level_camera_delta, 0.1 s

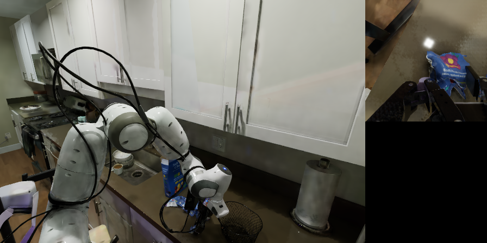R 65 738 654, -31 95 3, 18 2 98, 43. Camera 759, 0 31 95, 100 0 0

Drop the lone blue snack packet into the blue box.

R499464499500498500461
